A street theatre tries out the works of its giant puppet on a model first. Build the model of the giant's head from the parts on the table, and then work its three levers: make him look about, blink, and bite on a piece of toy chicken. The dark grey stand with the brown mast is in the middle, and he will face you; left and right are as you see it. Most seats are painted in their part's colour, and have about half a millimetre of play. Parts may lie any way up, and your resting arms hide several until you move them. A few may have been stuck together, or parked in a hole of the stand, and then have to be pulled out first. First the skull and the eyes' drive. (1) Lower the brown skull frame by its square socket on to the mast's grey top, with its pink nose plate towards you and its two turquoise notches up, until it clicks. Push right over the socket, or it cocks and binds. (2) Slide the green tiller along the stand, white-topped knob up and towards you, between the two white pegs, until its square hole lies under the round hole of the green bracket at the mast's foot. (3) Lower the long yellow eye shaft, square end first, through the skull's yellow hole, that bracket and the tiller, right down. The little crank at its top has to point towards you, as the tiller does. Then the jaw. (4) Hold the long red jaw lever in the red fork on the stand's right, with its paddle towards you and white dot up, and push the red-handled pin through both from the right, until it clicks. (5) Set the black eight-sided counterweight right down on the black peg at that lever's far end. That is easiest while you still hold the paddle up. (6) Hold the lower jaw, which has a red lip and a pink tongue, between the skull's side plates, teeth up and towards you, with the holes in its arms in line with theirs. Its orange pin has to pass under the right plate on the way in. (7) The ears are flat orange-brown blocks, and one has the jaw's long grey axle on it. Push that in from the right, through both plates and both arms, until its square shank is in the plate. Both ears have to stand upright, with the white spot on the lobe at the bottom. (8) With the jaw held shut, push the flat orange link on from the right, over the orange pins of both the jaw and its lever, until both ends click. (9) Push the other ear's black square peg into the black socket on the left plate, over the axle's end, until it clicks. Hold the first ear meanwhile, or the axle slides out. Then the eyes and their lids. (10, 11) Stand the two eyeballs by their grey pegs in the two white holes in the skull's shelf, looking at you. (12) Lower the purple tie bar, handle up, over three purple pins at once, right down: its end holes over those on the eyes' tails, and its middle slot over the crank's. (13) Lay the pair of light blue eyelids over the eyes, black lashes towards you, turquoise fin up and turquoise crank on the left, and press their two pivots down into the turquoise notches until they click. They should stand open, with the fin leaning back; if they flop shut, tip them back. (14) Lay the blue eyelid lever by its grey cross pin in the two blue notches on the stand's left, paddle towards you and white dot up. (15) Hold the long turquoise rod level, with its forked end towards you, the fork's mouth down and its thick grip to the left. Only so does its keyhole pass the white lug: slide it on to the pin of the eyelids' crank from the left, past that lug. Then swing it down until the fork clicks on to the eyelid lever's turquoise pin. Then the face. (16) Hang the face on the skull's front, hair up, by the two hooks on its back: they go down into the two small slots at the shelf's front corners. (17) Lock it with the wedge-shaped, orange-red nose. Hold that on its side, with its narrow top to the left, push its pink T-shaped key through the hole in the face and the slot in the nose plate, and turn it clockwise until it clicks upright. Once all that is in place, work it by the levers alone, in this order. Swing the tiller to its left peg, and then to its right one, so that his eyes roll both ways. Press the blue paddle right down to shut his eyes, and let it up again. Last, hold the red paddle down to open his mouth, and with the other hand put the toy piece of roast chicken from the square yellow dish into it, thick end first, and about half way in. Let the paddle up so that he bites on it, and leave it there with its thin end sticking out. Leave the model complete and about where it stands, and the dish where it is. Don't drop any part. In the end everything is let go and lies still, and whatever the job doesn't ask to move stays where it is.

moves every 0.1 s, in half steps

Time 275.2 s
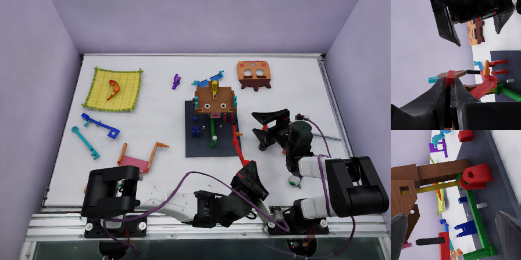C561 R553715383461530587519595476081 L543692330569519570490598483007

L536492540507502483494
L532492542507502483494
L531490544508502482494
R502504499 L529492545508502482494
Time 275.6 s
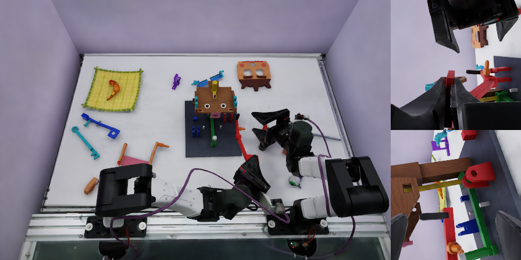C561 R553714382460529587518595477081 L546695337568515571493599486007

R502504499 L526492544511502483494
L524492544511502483494
L520492544511502483494
L518492545513502483494
